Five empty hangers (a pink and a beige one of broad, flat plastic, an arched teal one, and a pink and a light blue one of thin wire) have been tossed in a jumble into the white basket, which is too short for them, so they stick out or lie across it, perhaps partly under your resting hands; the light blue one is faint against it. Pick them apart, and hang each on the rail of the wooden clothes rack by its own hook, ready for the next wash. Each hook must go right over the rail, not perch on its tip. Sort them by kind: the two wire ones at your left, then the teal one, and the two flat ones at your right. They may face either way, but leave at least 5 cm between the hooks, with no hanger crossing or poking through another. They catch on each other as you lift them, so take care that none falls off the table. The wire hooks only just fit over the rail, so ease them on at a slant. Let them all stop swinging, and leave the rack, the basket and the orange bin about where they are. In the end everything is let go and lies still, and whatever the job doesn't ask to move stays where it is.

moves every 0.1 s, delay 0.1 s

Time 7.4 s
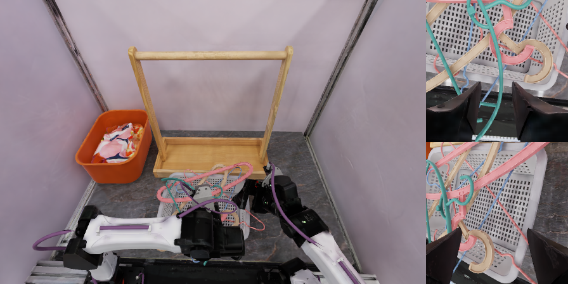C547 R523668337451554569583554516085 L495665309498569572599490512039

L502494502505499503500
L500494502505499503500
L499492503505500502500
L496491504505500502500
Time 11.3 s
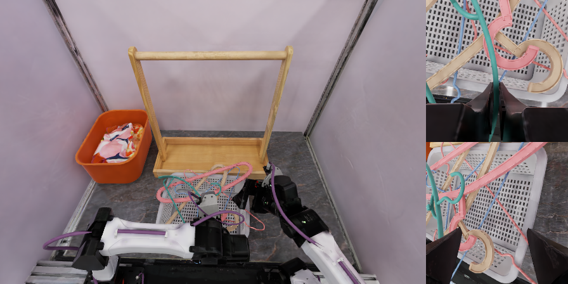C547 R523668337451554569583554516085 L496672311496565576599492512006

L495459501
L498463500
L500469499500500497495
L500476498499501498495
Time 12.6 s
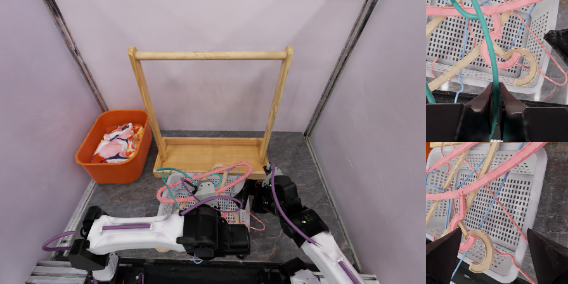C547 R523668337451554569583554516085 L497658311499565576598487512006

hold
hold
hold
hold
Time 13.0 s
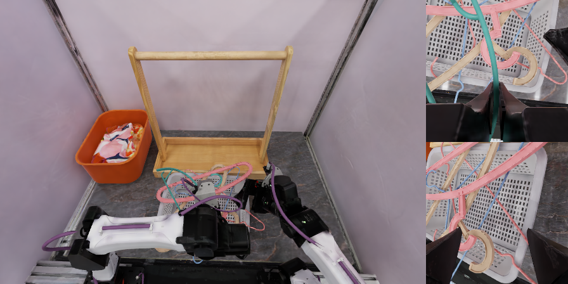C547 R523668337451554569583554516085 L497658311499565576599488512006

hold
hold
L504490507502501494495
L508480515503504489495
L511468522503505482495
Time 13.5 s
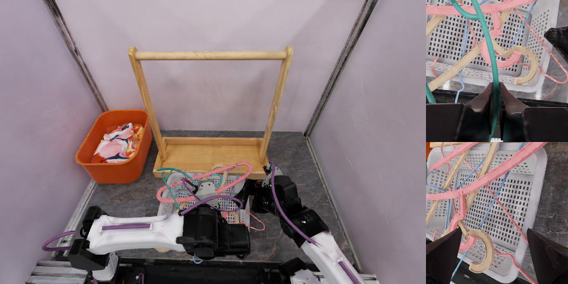C547 R523668337451554569583554516085 L497658311501565576599488510006

L511458528503506476495
L507447532505507472495
L508443534506508470495
L509442535508509469495
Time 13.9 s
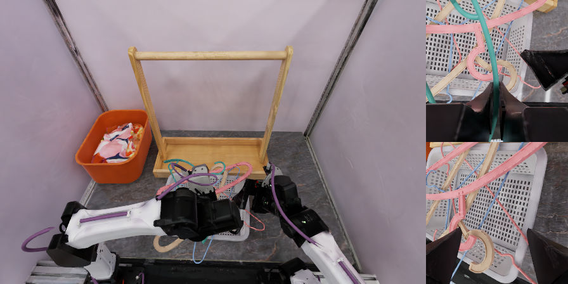C547 R523668337451554569583554516085 L498646321517562577594467506006

L511441535509509468495
L512442534510510468495
L512440533511510468495
L511438531513511467495
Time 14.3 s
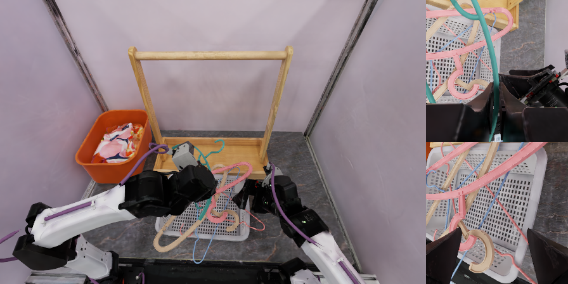C547 R523668337451554569583554516085 L498633333535551579583444499006

L509437529514511467495
L507435527516512467495
L506432526517512466495
L504431524518512465495
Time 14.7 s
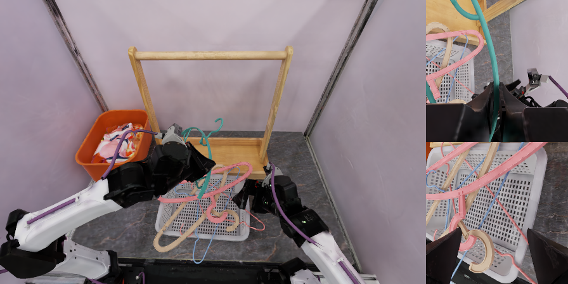C547 R523668337451554569583554516085 L498621344549534580567426490006

L501430521518512465495
L499431519519513465495
L498430517519513465495
L496431516520514465495
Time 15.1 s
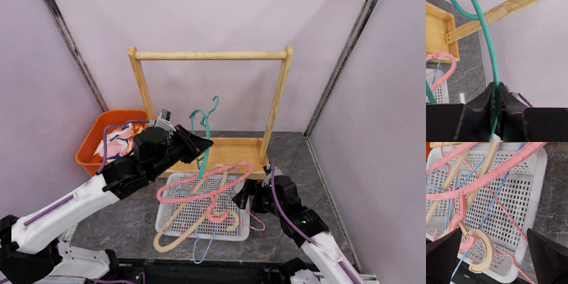C547 R523668337451554569583554516085 L497610355558513580547414479006

L494432514520514466495
L491435512521514467495
L490440511521514468495
L490443508521514471495
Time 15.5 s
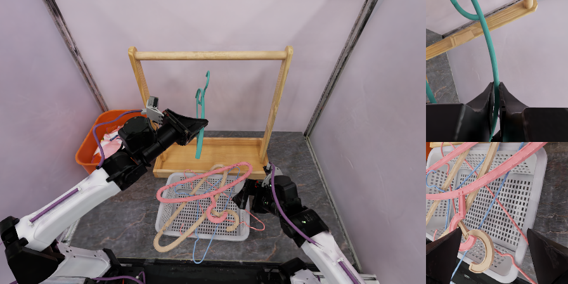C547 R523668337451554569583554516085 L493596366562485577521409465006

L488442506521514473495
L490451508518512479496
L491460511516510483495
L494467514513508487495
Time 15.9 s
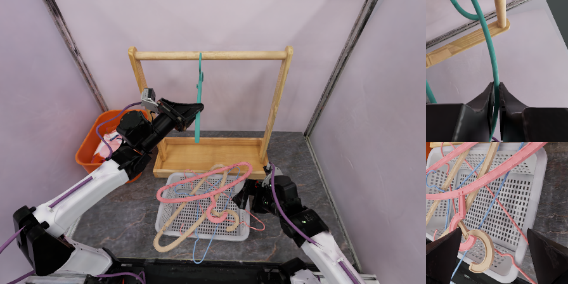C547 R523668337451554569583554516085 L491592375563472573507409459006

L495471516512507490496
L496473513511506492495
L496476511510505493495
L497483506509505494495
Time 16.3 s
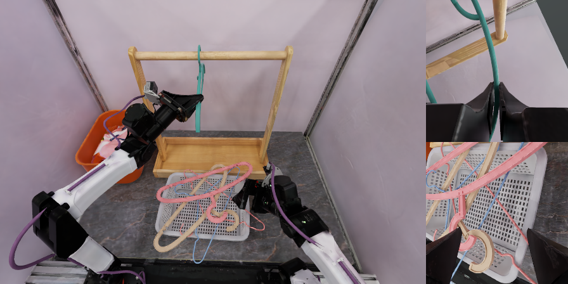C547 R523668337451554569583554516085 L491591385563469572504410457006

L498486500509505494495
L497489497509505494495
L497489495509504494495
L497489493509504494495
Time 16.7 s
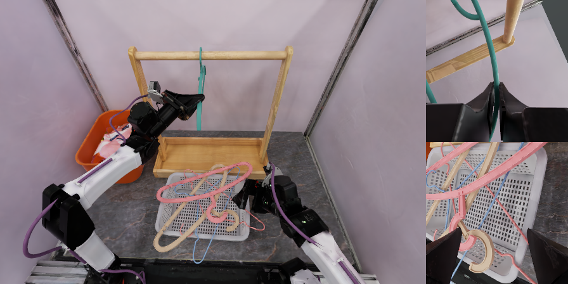C547 R523668337451554569583554516085 L491594389563469571503410457006

L497492494508503495495
L498495495507503496495
L497498497506503496495
L498498498505503496495
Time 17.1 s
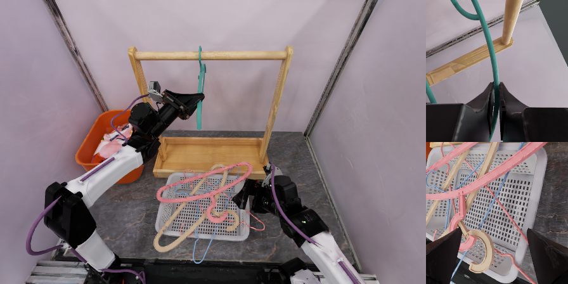C547 R523668337451554569583554516085 L491594389563467571503410456006

L498501496504502497495
L498503496503501497495
L498506496502501497495
L498505496502501497495
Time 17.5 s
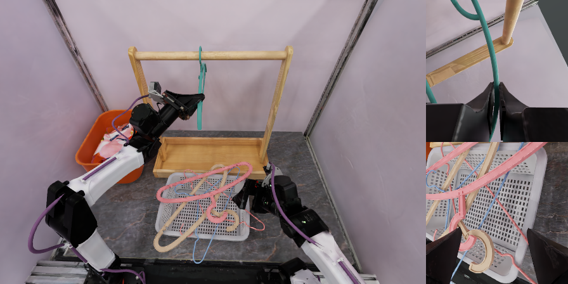C547 R523668337451554569583554516085 L491595390563465570502411454006

L498504496502501498495
L498503496
L498502496
L498503496
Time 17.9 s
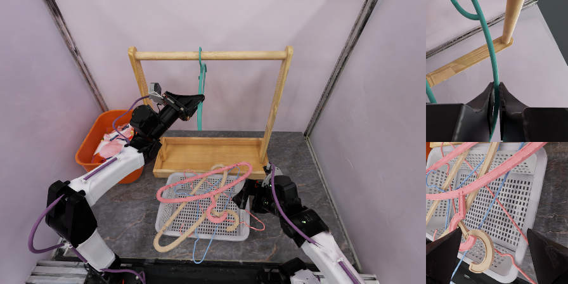C547 R523668337451554569583554516085 L491595389563465570502411454006

L498502496
L498502496
L498500497
L499499497
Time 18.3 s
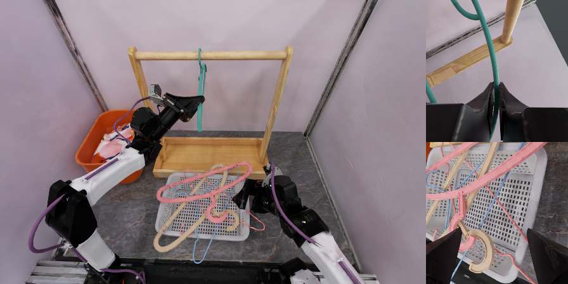C547 R523668337451554569583554516085 L491597389562463569501412452006

L499498498
L498498498
L498498498
L498498499
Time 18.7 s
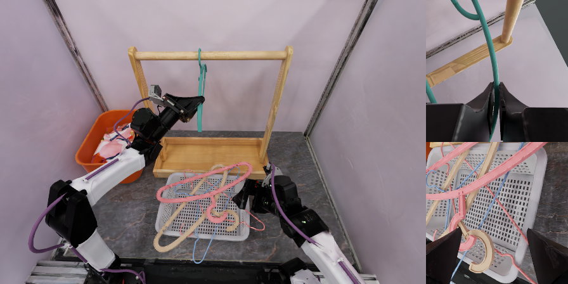C547 R523668337451554569583554516085 L491597389562463569500412453006

L499498499
L499498500
L499498500
L499498500
hold
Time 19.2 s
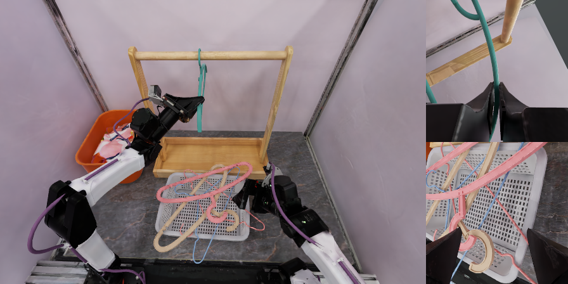C547 R523668337451554569583554516085 L491597389562463569500412453006

hold
hold
R513498499500502495500 L500499500500500500540
R526496498501504490500 L500499500500500500540
R539489498502506487500 L491496495501501499540
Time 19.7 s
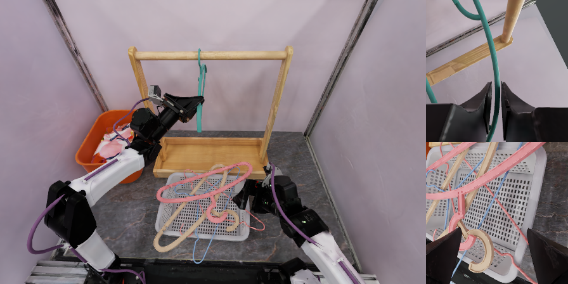C547 R525670336453557568584552514085 L490598389562465570501411455043

R546479499505507485500 L484491489504503498518
R536479499505506488500 L484490487504503498514
R535480497505505487500 L484490485505504499507
R537481496504506487500 L487491484506504499500
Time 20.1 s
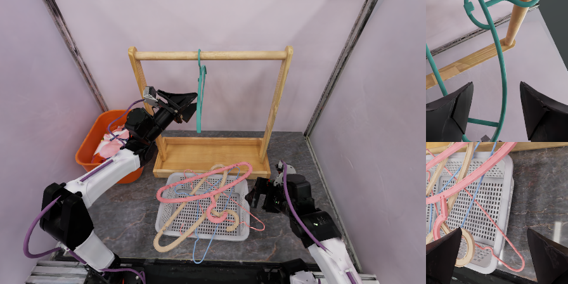C547 R536665336464558573590543510085 L485597389562466571501410456060

R542478497504508486500 L489496485505505500500
R544473498506509486500 L486503487505504503500
R543472496506508485500 L485507487505504506500
R542473495505508486500 L484510487505504509500
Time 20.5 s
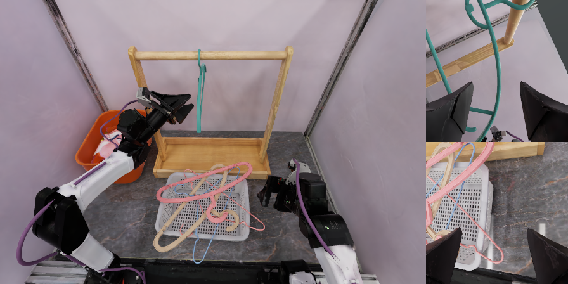C547 R549658336479558579595533501085 L479600388563467570502410457060

R541471495505508486500 L491513483507507514487
R539469494506507486500 L500518480509509519487
R530475495505505488500 L506519480508509519490
R526476496504505490500 L509525479509510521500
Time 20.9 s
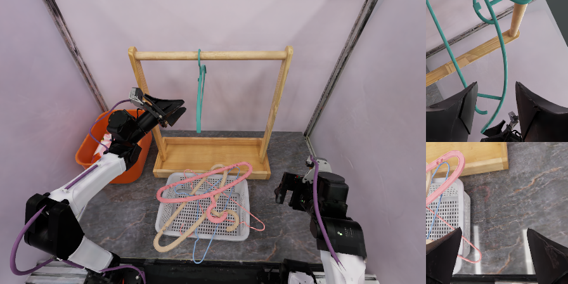C547 R563650335496554584597521491085 L475603385570472566510412453048

R523476497504504492500 L508529478510511523500
R523475497505506493500 L505533477511512525500
R522477499505506493500 L504534476511512526500
R512485499503502495500 L503534474512513526500
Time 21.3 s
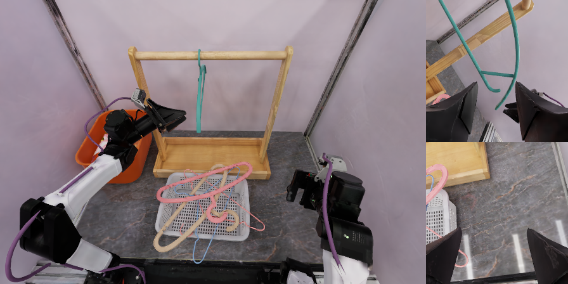C547 R571644333507551586597515483085 L474610379580483558522419446048

R506490500502500496500 L503534473513514526500
R502492501 L501535473514515525500
R501493501 L500535474514515525500
R500493501 L499536473515516525500
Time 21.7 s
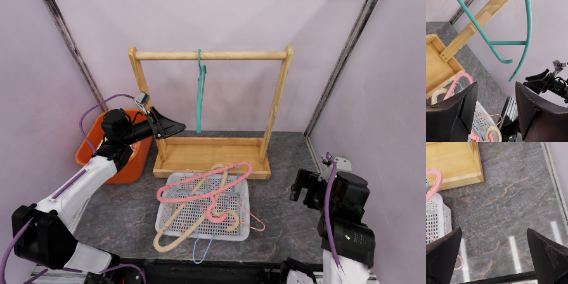C547 R572644333509551586598513483085 L473621372589499546533432435048

R500493501 L498535473516517524500
R500494501 L497535472517518523500
R500496501 L496535471517518522500
R500498500 L495535471518519522500
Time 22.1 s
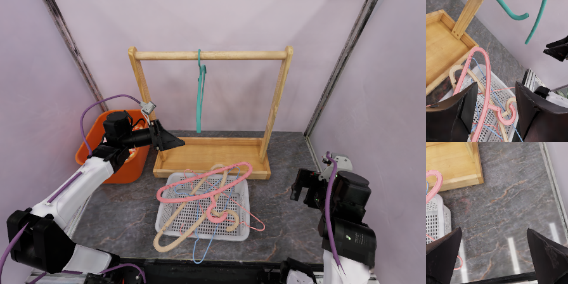C547 R572642333509550586598512483085 L470631366592513536537444425048

L494535470518520521500
L494537471518521520500
L494538471516522519500
L497527477513518514500
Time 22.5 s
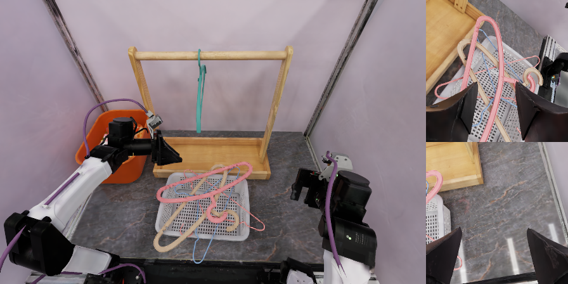C547 R572642333509549586598511484085 L466645359592531523534463414048

L496527478513518514500
L494530480513518515500
L496525485511516513500
L494528484511517514500
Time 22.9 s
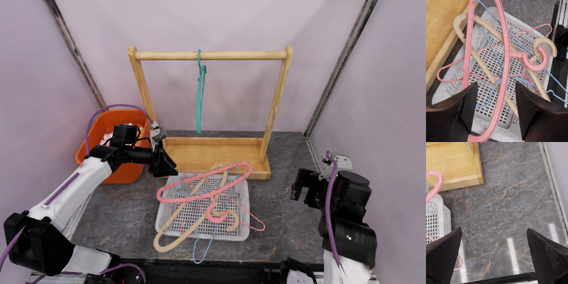C547 R572642333508550586598512484085 L462652354590540516528473408048

L492530482511519516500
L488536480511522517500
L486536480510522517500
L489530484508519514500
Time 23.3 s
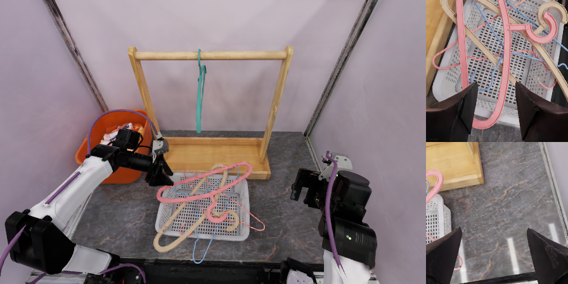C547 R572642333508550586598512484085 L458660349585552506517485403048

L490525486506516511500
L492521489504514509500
L493521490502513508500
L494520491501512507500
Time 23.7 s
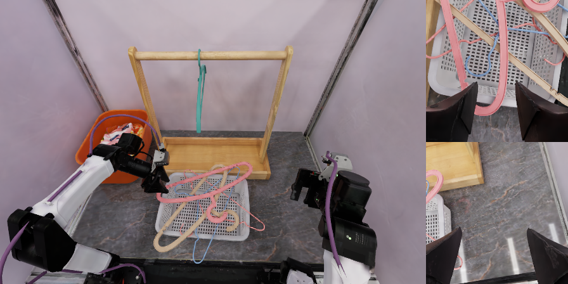C547 R572642333508550586598512484085 L454665346580560501507492401048

L495518492500510506500
L497514493500508504500
L498513494499507503500
L497513494499507503500
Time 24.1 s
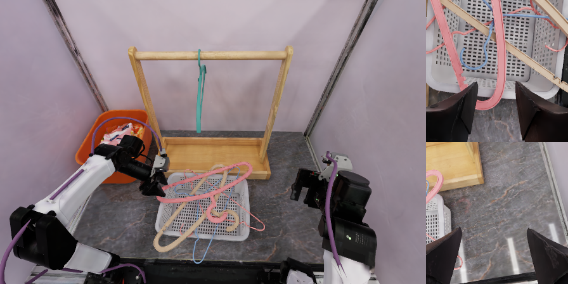C547 R572642333508550586598512484085 L452667345577564498501495400048

L497515493499508504500
L497514493498507503500
L498513494498507503500
L499513494498507502500
